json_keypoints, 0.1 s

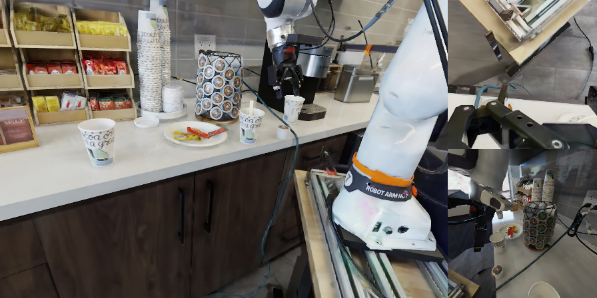R 318 190 178, -30 -30 -91, -73 68 2, 87. Camera -521 286 376, 89 11 -45, 17 -98 9
{"arm": {"points": [353.8, 225.9, 286.4, 357.1, 153.5, 176.7, 278.5, 226.3, 178.7]}}

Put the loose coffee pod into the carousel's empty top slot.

{"arm": {"points": [440.5, 222.5, 229.9, 420.3, 143.9, 126.4, 358.5, 231.5, 127.6]}}
